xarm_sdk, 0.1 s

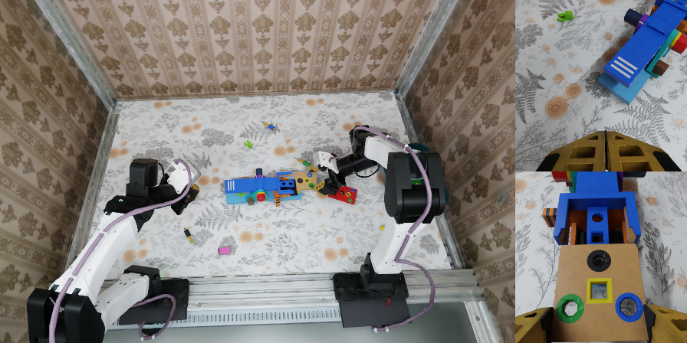R 315 -178 79, -2 78 -63, 100 3 0, 60. L 261 179 150, 50 -56 -67, -75 -67 0, 0. Camera -138 -9 939, 49 1 -87, -3 -100 -2
right.set_servo_cartesian([315.5, -178.3, 78.8, 179.9, -51.2, 91.6])
right.set_gripper_position(546)
left.set_servo_cartesian([260.7, 179.5, 149.8, 180.0, -48.1, -48.2])
left.set_gripper_position(0)

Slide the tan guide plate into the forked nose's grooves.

right.set_servo_cartesian([315.9, -175.5, 77.8, 179.5, -51.1, 91.8])
right.set_gripper_position(422)
left.set_servo_cartesian([260.6, 179.5, 149.9, 180.0, -48.1, -48.2])
